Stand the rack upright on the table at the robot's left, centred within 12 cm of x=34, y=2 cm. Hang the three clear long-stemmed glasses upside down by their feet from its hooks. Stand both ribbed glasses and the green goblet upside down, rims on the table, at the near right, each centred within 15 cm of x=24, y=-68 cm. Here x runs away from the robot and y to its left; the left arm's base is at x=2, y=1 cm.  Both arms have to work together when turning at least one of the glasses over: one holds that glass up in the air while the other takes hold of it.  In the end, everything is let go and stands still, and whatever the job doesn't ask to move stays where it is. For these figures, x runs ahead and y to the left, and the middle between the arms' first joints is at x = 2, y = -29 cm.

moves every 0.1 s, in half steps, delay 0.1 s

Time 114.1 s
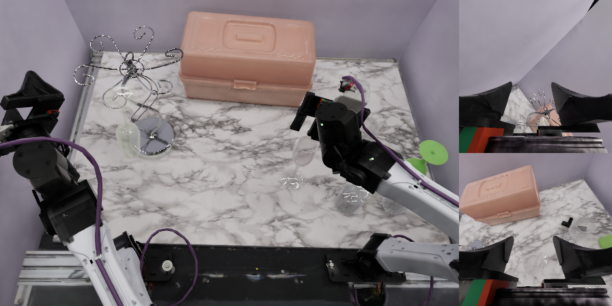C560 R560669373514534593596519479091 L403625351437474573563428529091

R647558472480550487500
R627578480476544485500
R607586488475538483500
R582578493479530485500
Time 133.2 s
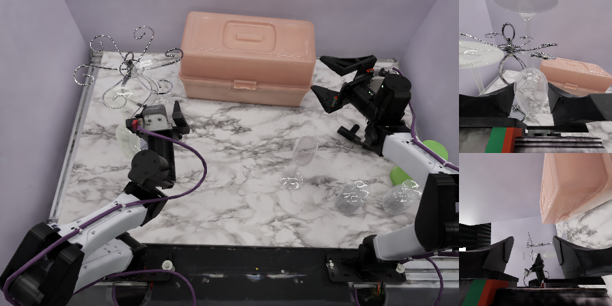C560 R560665403450508586498599489090 L461666377489476596599489508069

L506500488502496505490
L509502491502496505490
L507502495502496505490
L505500498504494505490
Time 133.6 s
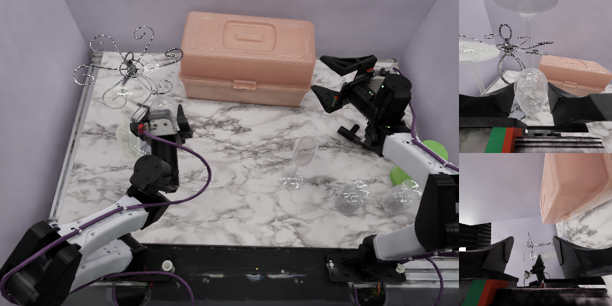C560 R560664403450508586498599490090 L463666375491475596599493508069

L503496499505494503490
L504500500505496503490
L507504504501498503490
L504504502
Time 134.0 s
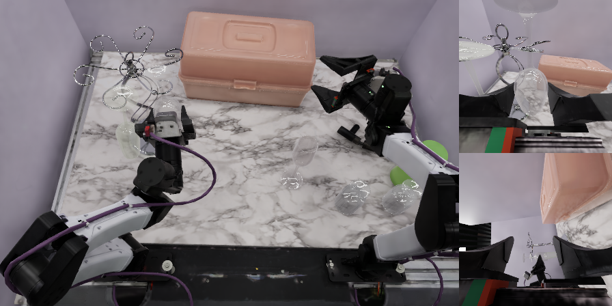C560 R560664403450508586498599490090 L465667375491473596600495508069

L501504503
hold
hold
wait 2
L500496504503496499490
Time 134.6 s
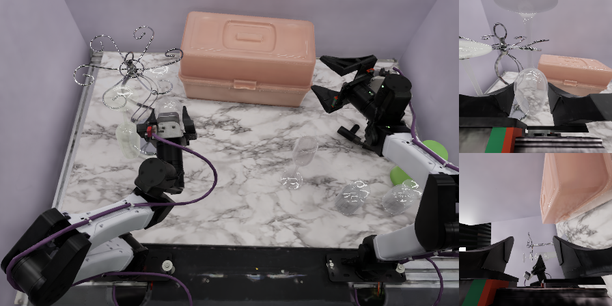C560 R560664403450508586498599490090 L465667375491474596600496508069

L502490505505494498490
L507492508506496501490
L509492509506496501490
L510482512509498500490
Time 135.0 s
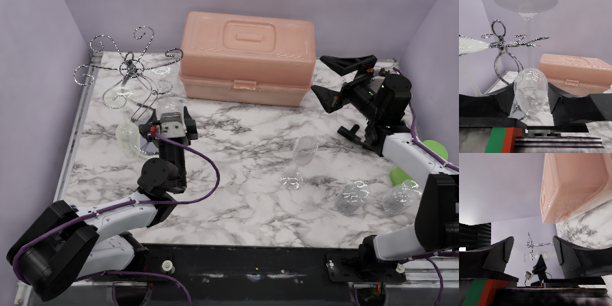C560 R560664403450508586498599490090 L466669376490474596599498510069

L511476514511500501490
L508468520516502499490
L506462523519504498490
L498484530513504500490
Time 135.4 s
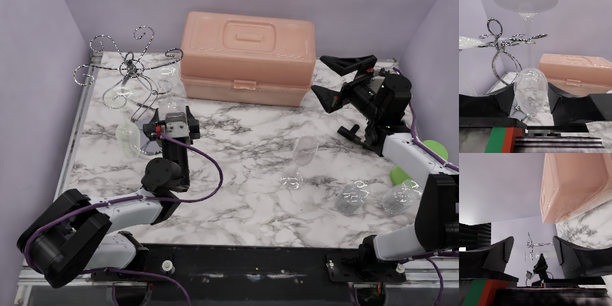C560 R560664403450508586498599490090 L467670377490472595599500511069

L486506536505502503490
L485508524
L491506509502504501490
L498510499500506500490
